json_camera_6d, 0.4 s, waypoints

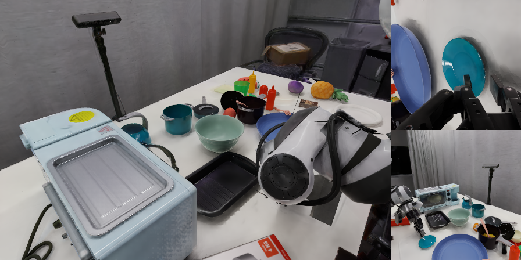R 267 141 646, 40 21 89, -34 94 -7, 30. Camera 498, -1 -84 -54
{"arm": {"position": [0.267, 0.141, 0.646], "rotation": [0.852, 0.271, -0.449, -0.336, 0.939, -0.069], "gripper": 0.030}}

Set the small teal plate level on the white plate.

{"arm": {"position": [0.266, 0.151, 0.651], "rotation": [0.851, 0.272, -0.449, -0.337, 0.939, -0.070], "gripper": 0.030}}
